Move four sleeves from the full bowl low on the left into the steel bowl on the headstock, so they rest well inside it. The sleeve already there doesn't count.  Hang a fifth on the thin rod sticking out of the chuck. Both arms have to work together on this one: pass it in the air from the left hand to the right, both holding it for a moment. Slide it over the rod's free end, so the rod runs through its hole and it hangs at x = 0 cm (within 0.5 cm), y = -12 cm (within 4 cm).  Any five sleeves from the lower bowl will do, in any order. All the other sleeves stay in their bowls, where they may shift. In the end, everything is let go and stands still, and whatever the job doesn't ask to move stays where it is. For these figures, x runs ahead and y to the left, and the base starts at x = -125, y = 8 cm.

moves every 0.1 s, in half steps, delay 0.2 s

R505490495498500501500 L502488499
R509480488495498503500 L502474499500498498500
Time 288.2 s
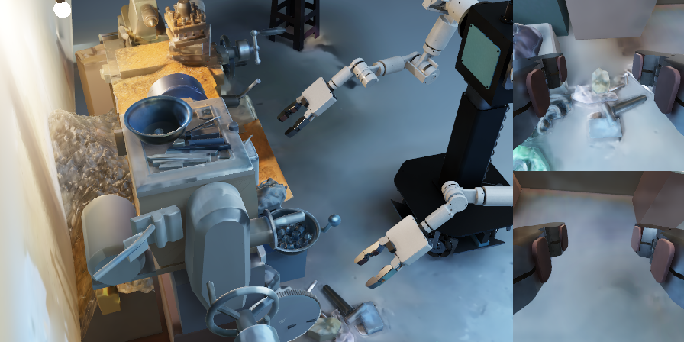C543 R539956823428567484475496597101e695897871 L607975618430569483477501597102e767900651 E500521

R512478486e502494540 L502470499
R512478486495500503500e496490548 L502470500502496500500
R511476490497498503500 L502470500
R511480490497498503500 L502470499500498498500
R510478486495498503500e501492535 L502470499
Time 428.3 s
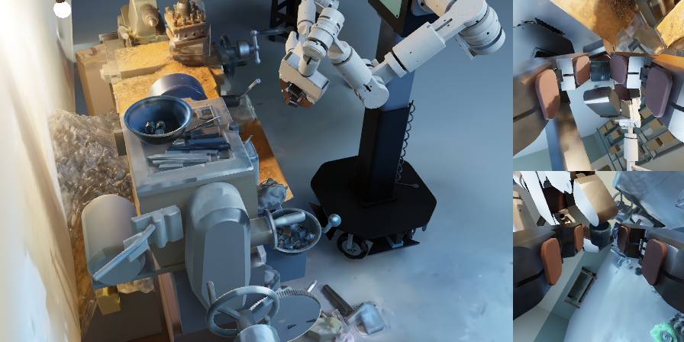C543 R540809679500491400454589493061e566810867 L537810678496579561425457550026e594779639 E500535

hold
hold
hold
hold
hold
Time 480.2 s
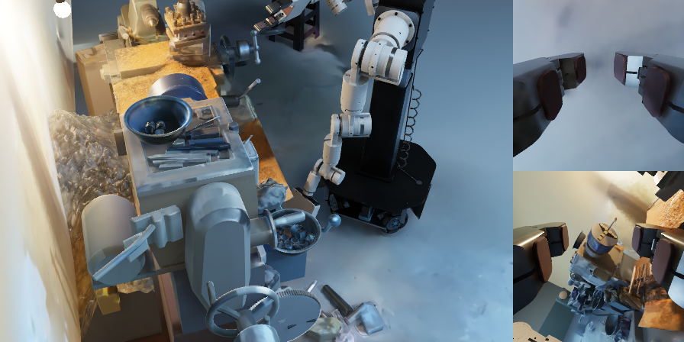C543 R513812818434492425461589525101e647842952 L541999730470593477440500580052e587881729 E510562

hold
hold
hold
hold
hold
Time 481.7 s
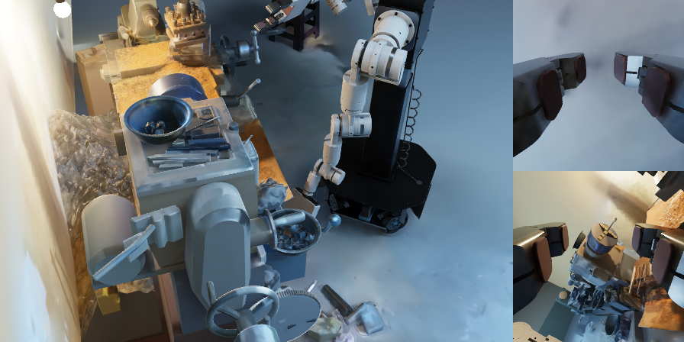C543 R513812818434492425461589525101e647842952 L541999730470593477440500580051e587881729 E510562

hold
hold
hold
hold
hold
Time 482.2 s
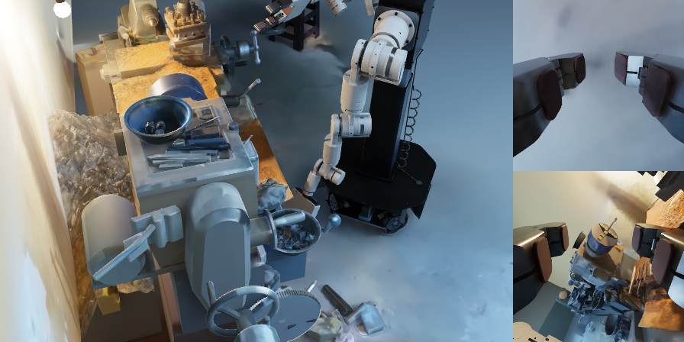C543 R513812818434492425461589525101e647842952 L541999730470593477440500580054e587881729 E510562

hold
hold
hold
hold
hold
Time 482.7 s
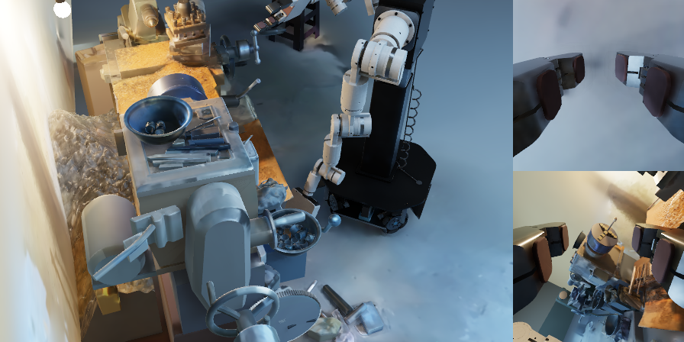C543 R513812818434492425461589525101e647842952 L541999730470593477440500580053e587881729 E510562

hold
hold
hold
hold
hold
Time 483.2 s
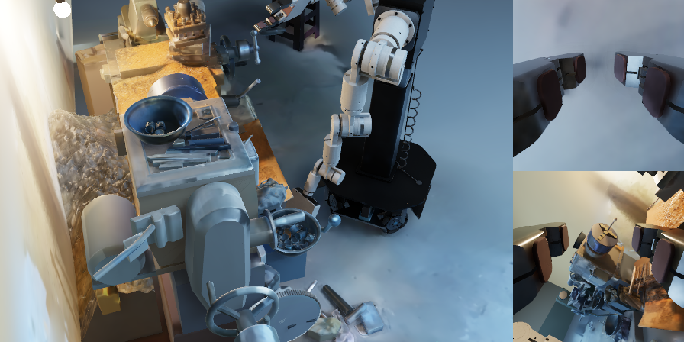C543 R513812818434492425461589525101e647842952 L541999730470593477440500580051e587881729 E510562

hold
hold
hold
hold
hold
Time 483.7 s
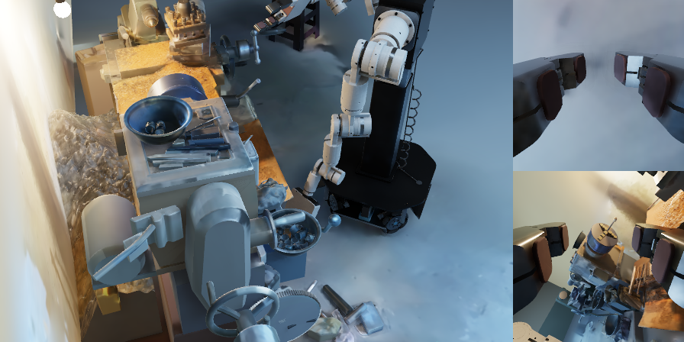C543 R513812818434492425461589525101e647842952 L541999730470593477440500580053e587881729 E510562

hold
hold
hold
hold
hold
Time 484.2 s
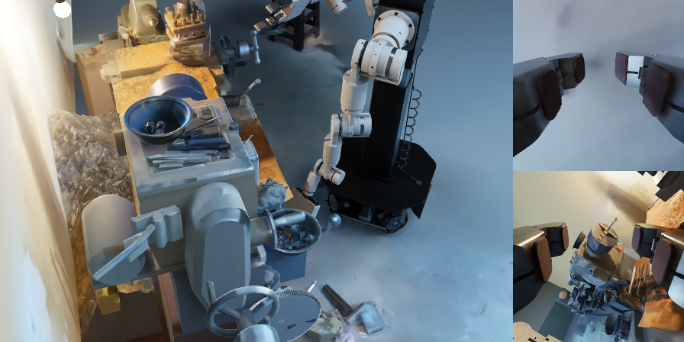C543 R513812818434492425461589525101e647842952 L541999730470593477440500580054e587881729 E510562

hold
hold
hold
hold
hold
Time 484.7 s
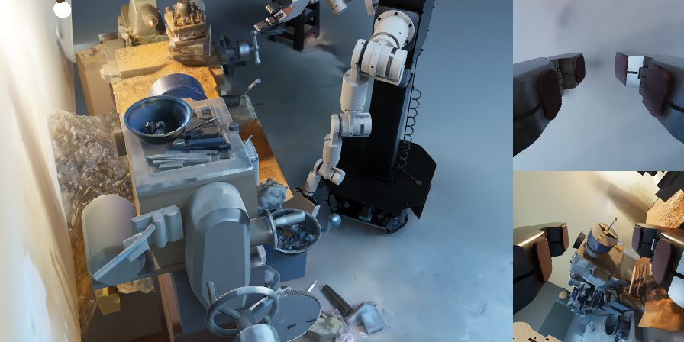C543 R513812818434492425461589525101e647842952 L541999730470593477440500580052e587881729 E510562

hold
hold
hold
hold
hold
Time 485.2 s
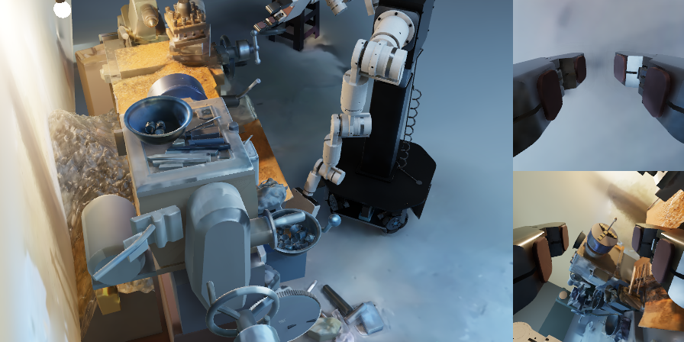C543 R513812818434492425461589525101e647842952 L541999730470593477440500580051e587881729 E510562

hold
hold
hold
hold
hold
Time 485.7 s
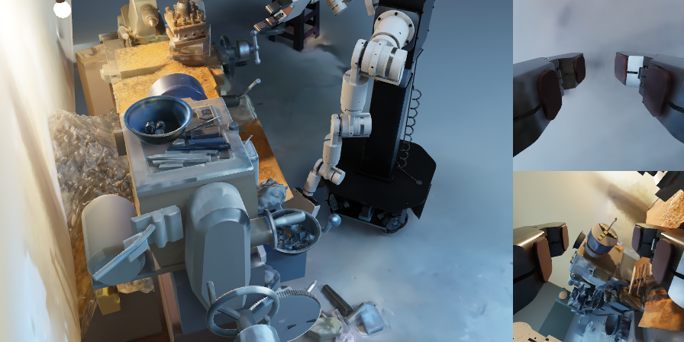C543 R513812818434492425461589525101e647842952 L541999730470593477440500580054e587881729 E510562

hold
hold
hold
hold
hold
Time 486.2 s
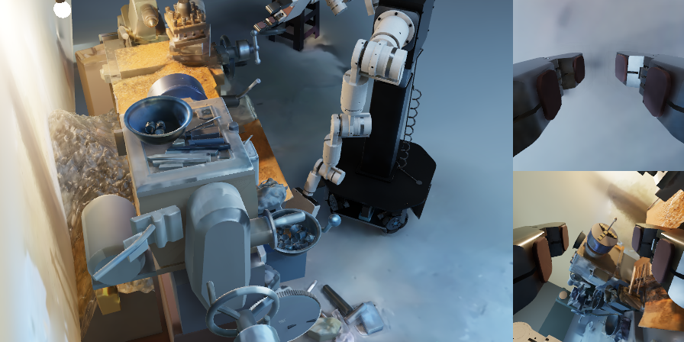C543 R513812818434492425461589525101e647842952 L541999730470593477440500580052e587881729 E510562

hold
hold
hold
hold
hold
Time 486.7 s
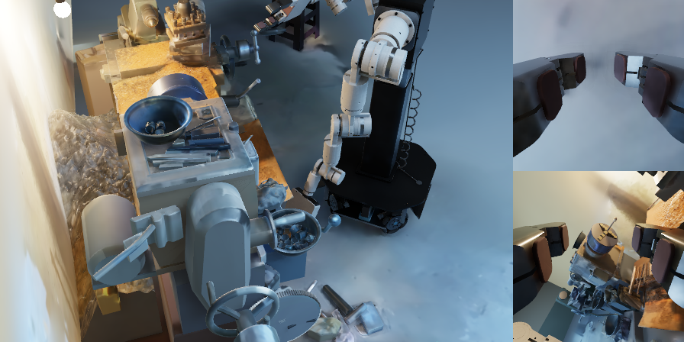C543 R513812818434492425461589525101e647842952 L541999730470593477440500580051e587881729 E510562

hold
hold
hold
hold
hold
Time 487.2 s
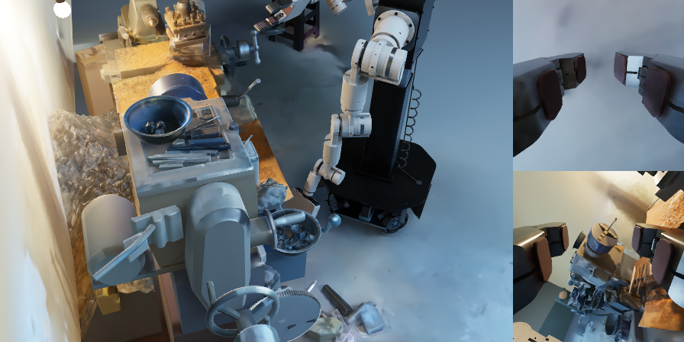C543 R513812818434492425461589525101e647842952 L541999730470593477440500580054e587881729 E510562

hold
hold
hold
hold
hold
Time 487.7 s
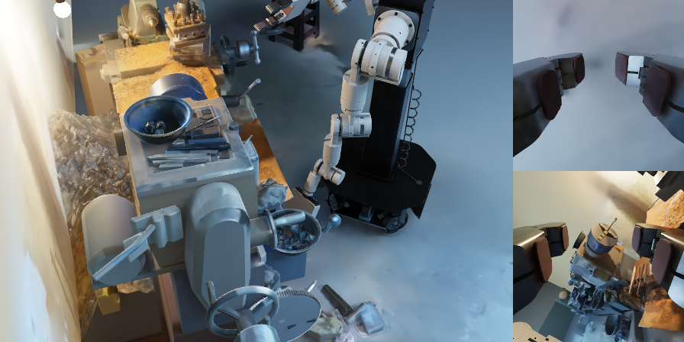C543 R513812818434492425461589525101e647842952 L541999730470593477440500580053e587881729 E510562

hold
hold
hold
hold
hold
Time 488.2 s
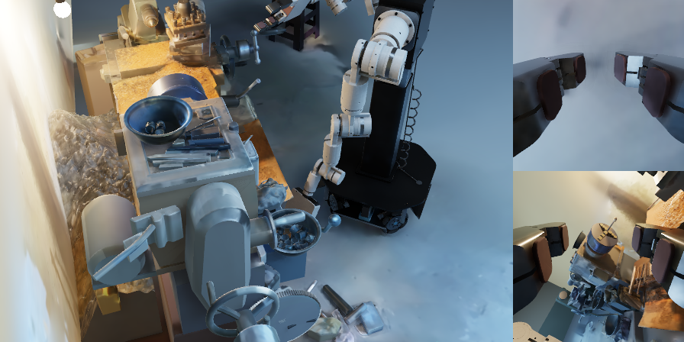C543 R513812818434492425461589525101e647842952 L541999730470593477440500580051e587881729 E510562

hold
hold
hold
hold
hold
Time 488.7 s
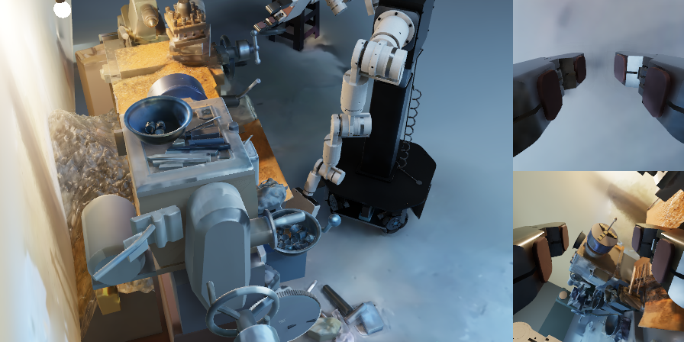C543 R513812818434492425461589525101e647842952 L541999730470593477440500580053e587881729 E510562

hold
hold
hold
hold
hold
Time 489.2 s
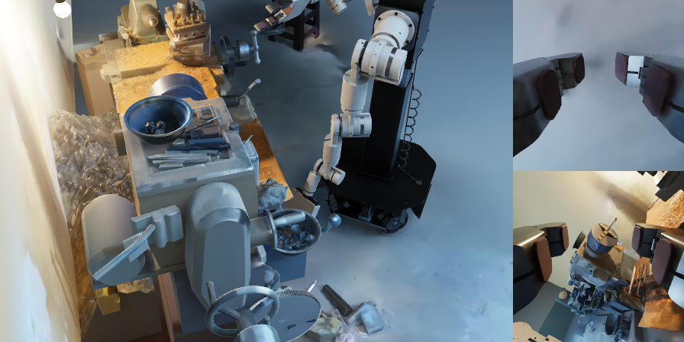C543 R513812818434492425461589525101e647842952 L541999730470593477440500580053e587881729 E510562

hold
hold
hold
hold
hold
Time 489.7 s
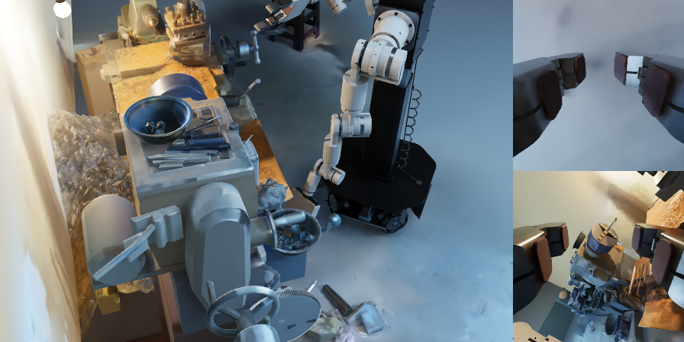C543 R513812818434492425461589525101e647842952 L541999730470593477440500580051e587881729 E510562

hold
hold
hold
hold
hold
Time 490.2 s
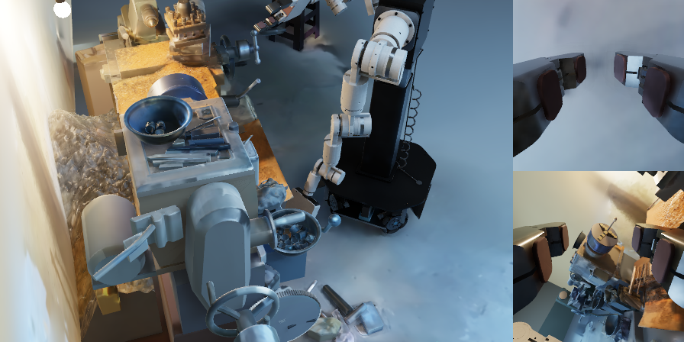C543 R513812818434492425461589525101e647842952 L541999730470593477440500580052e587881729 E510562

hold
hold
hold
hold
hold
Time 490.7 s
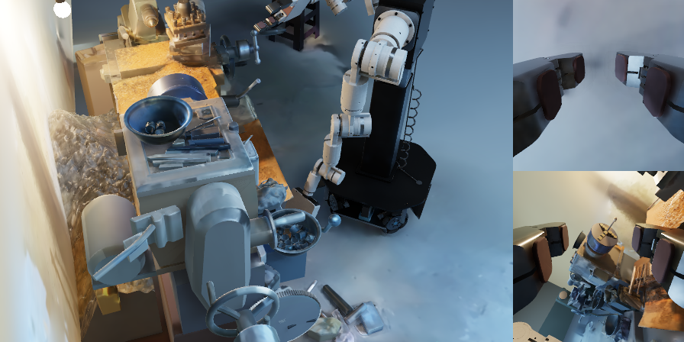C543 R513812818434492425461589525101e647842952 L541999730470593477440500580054e587881729 E510562

hold
hold
hold
hold
hold
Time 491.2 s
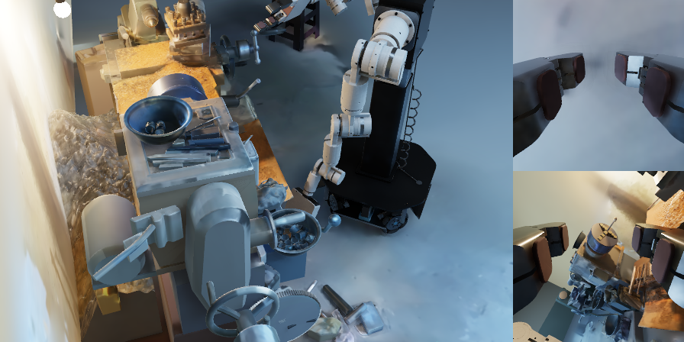C543 R513812818434492425461589525101e647842952 L541999730470593477440500580052e587881729 E510562

hold
hold
hold
hold
hold
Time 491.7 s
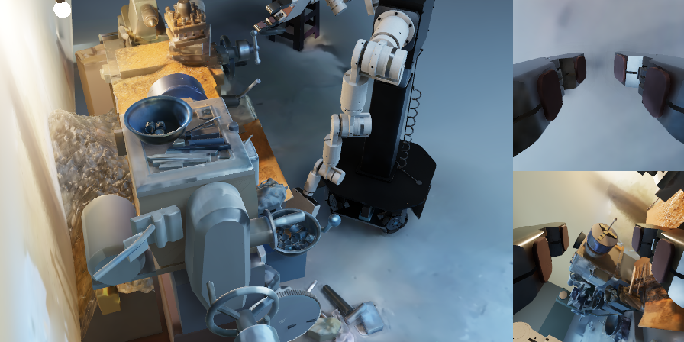C543 R513812818434492425461589525101e647842952 L541999730470593477440500580051e587881729 E510562

hold
hold
hold
hold
hold
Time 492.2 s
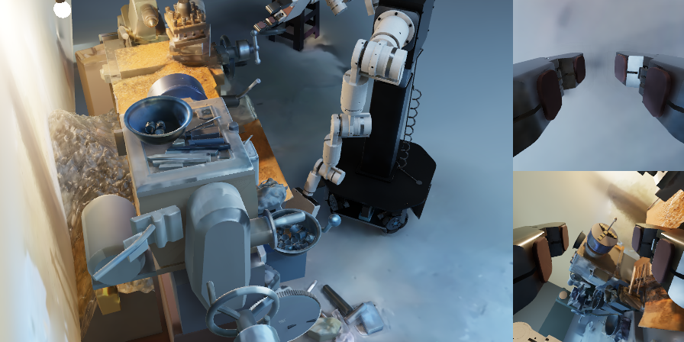C543 R513812818434492425461589525101e647842952 L541999730470593477440500580053e587881729 E510562

hold
hold
hold
L502488501
L505476503
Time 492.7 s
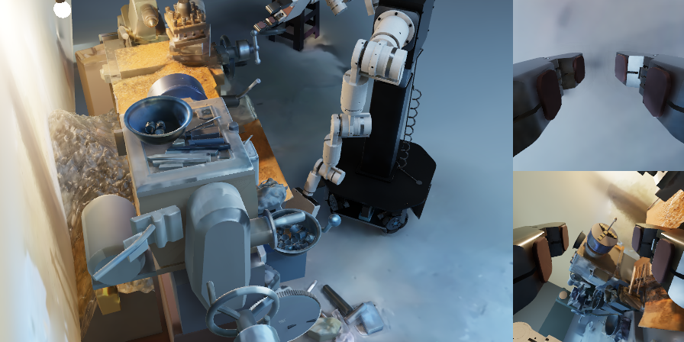C543 R513812818434492425461589525101e647842952 L541999730470593477440500580051e588881727 E510562

L505484497
L507486496
L506478498e535510453
L508482498e534508464
L516488490
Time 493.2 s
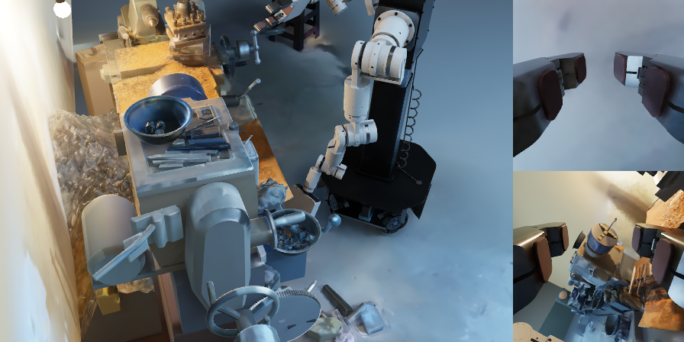C543 R513812818434492425461589525101e647842952 L541999731470593478441500580052e592883715 E510562

L517486487
L516486490
L515492488
L513498488
L511500489
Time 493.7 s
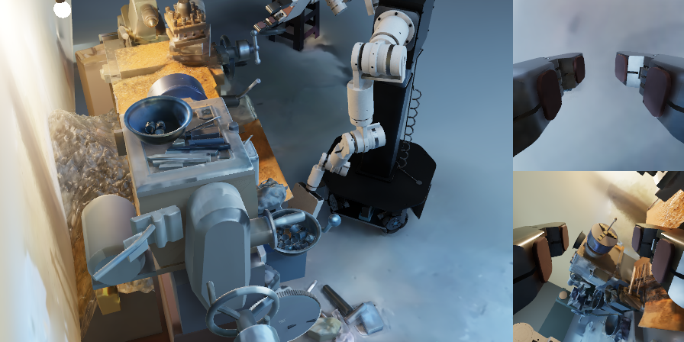C543 R513812818434492425461589525101e647842952 L544999729470593478440500580054e598885706 E510562

L510498489
L510498489
L510498491
L509500494
L507500494
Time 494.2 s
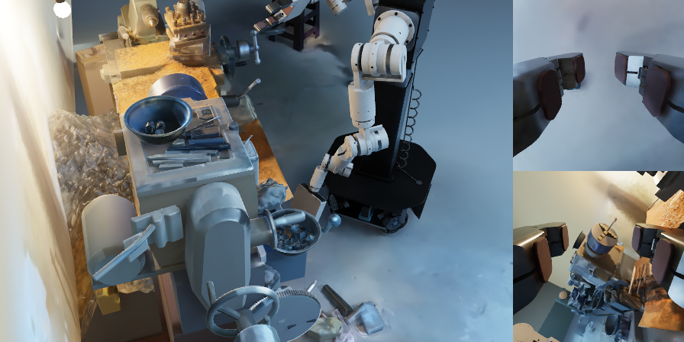C543 R513812818434492425461589525101e647842952 L547999726470593477440500580052e600885702 E510562

L505500495
L505500495
L505498495
L505498495
L505500495
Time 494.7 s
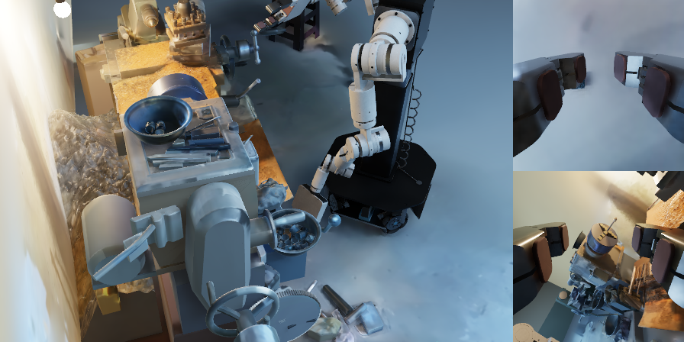C543 R513812818434492425461589525101e647842952 L548999725470593477440500580052e601885700 E510562

L505500497
L503500497
L503500497
L503500497
L503500497
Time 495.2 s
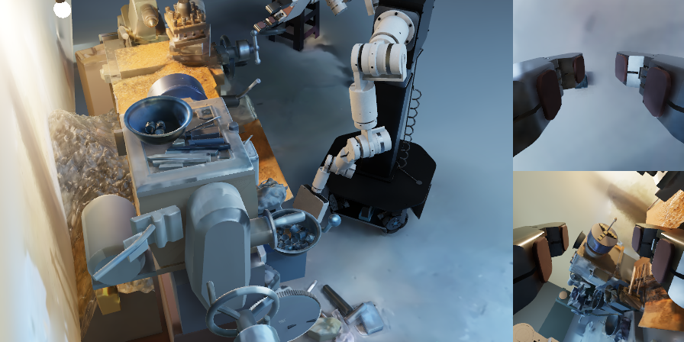C543 R513812818434492425461589525101e647842952 L549999724470593477440500580053e602884698 E510562

L505500495
L505500495
L503500497
L503500497
L503500497
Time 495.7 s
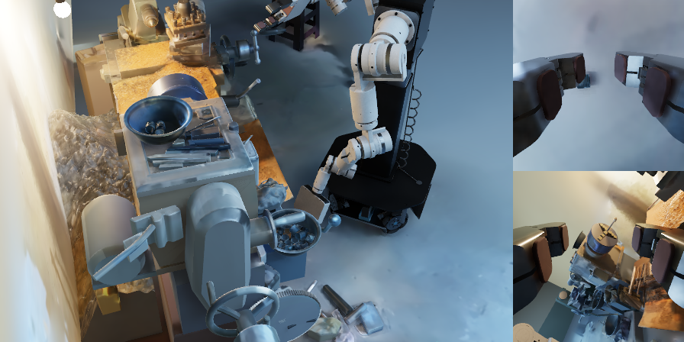C543 R513812818434492425461589525101e647842952 L550999723470593477440500580050e603884697 E510562

hold
hold
hold
hold
hold
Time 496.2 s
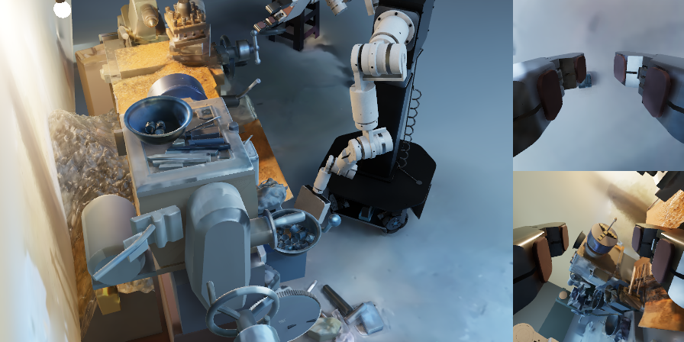C543 R513812818434492425461589525101e647842952 L551999722470593477440500580052e603884697 E510562

hold
hold
hold
hold
hold
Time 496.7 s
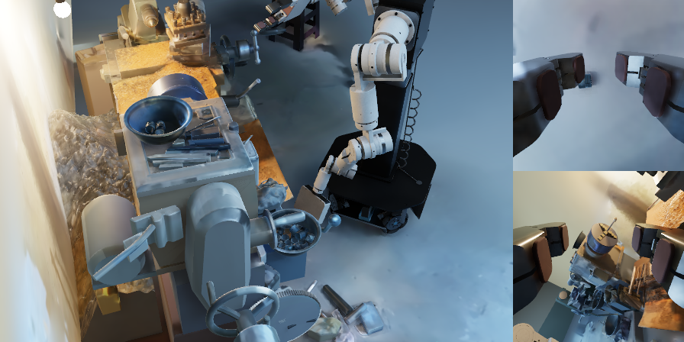C543 R513812818434492425461589525101e647842952 L551999722470593477440500580054e603884697 E510562

hold
hold
hold
hold
hold
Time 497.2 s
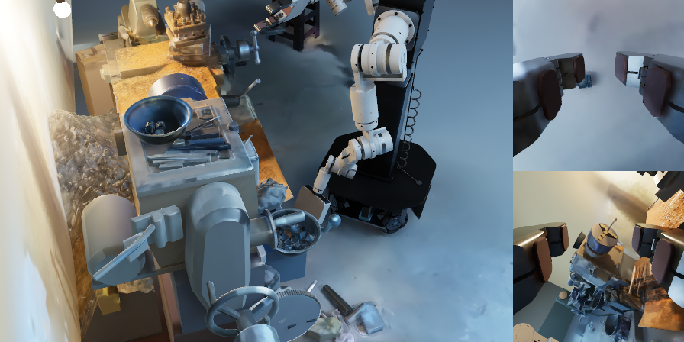C543 R513812818434492425461589525101e647842952 L551999722470593477440500580051e603884697 E510562

hold
hold
hold
hold
hold
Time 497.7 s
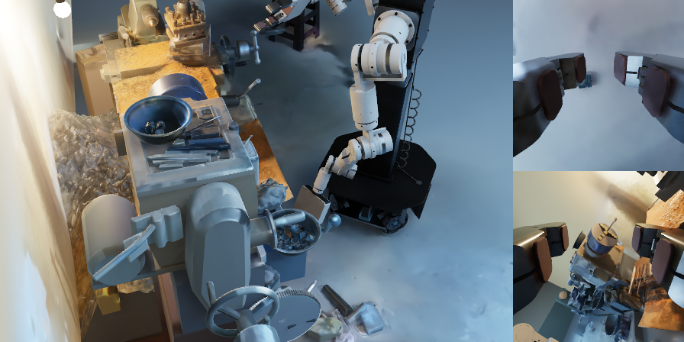C543 R513812818434492425461589525101e647842952 L551999722470593477440500580051e603884697 E510562

hold
hold
hold
hold
hold
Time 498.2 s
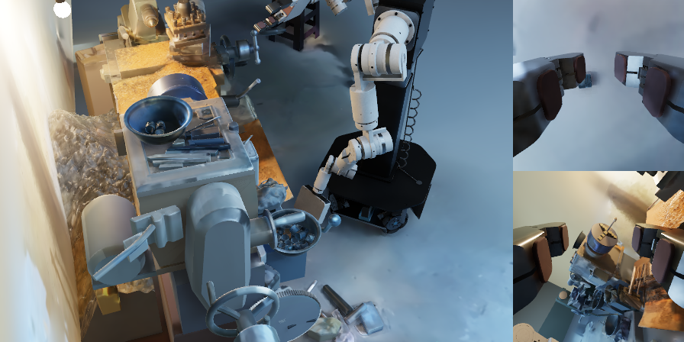C543 R513812818434492425461589525101e647842952 L551999722470593477440500580054e603884697 E510562

hold
hold
hold
hold
hold
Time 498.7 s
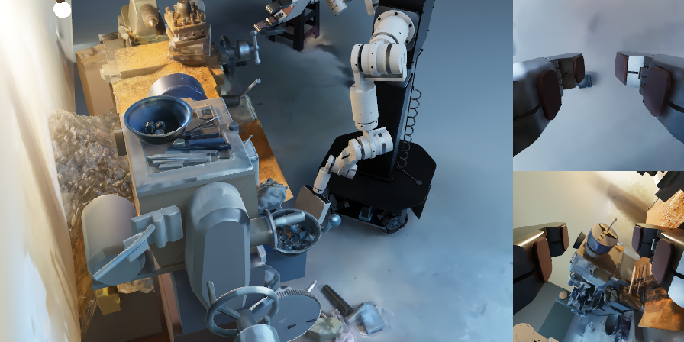C543 R513812818434492425461589525101e647842952 L551999722470593477440500580053e603884697 E510562

hold
hold
hold
hold
hold
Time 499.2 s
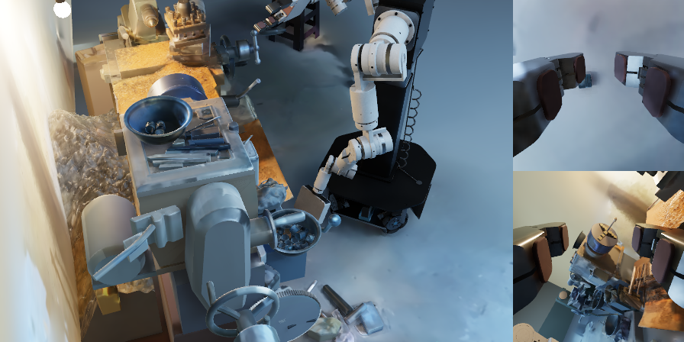C543 R513812818434492425461589525101e647842952 L551999722470593477440500580051e603884697 E510562

hold
hold
hold
hold
hold
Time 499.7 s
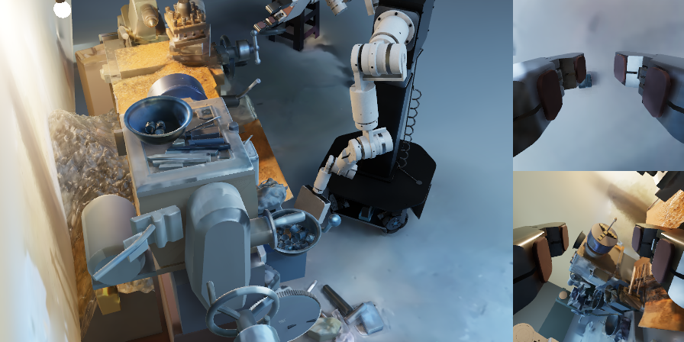C543 R513812818434492425461589525101e647842952 L551999722470593477440500580052e603884697 E510562

hold
hold
hold
hold
hold
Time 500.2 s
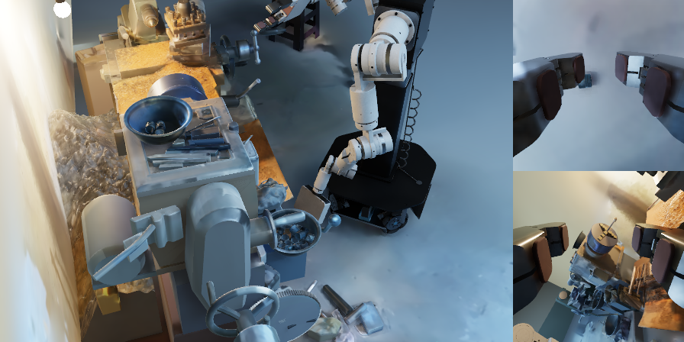C543 R513812818434492425461589525101e647842952 L551999722470593477440500580054e603884697 E510562

hold
hold
hold
hold
hold
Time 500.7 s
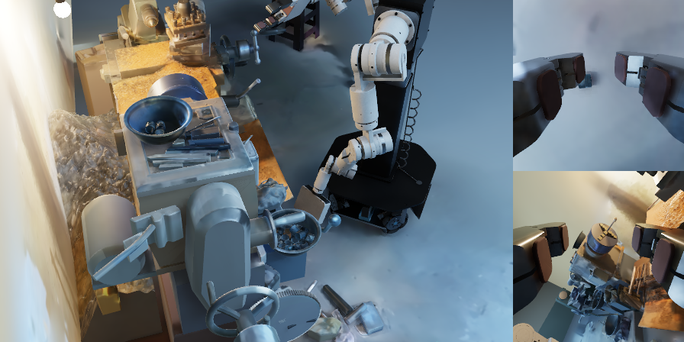C543 R513812818434492425461589525101e647842952 L551999722470593477440500580052e603884697 E510562

hold
hold
hold
hold
hold
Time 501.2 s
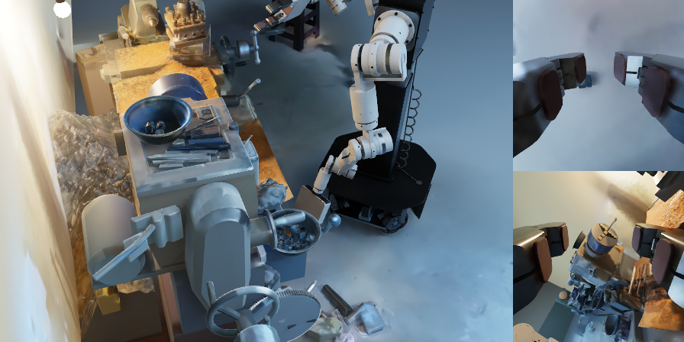C543 R513812818434492425461589525101e647842952 L551999722470593477440500580053e603884697 E510562

hold
hold
hold
hold
hold
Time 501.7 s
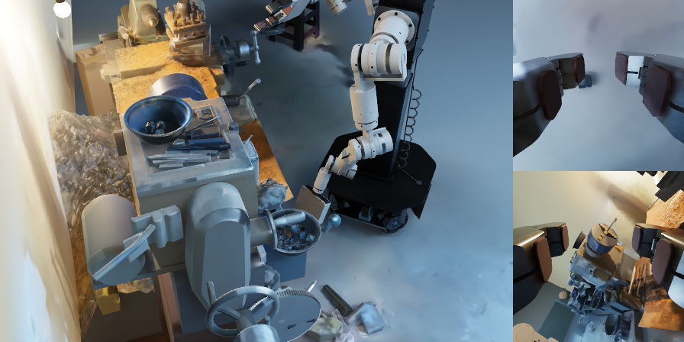C543 R513812818434492425461589525101e647842952 L551999722470593477440500580054e603884697 E510562

hold
hold
hold
hold
hold
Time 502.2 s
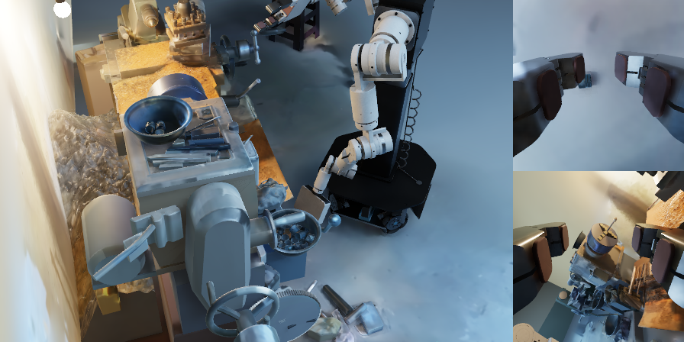C543 R513812818434492425461589525101e647842952 L551999722470593477440500580051e603884697 E510562

hold
hold
hold
hold
hold
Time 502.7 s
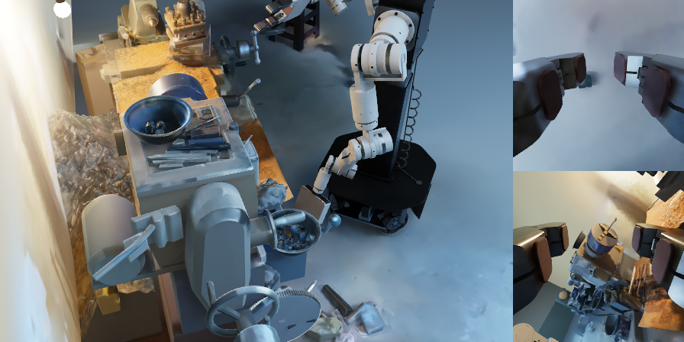C543 R513812818434492425461589525101e647842952 L551999722470593477440500580051e603884697 E510562

hold
hold
hold
hold
hold
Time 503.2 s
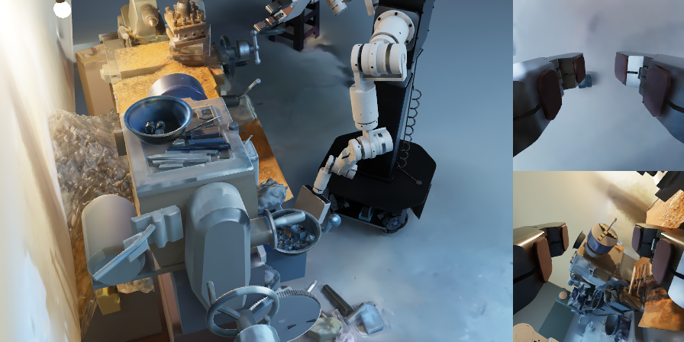C543 R513812818434492425461589525101e647842952 L551999722470593477440500580054e603884697 E510562

hold
hold
hold
hold
hold
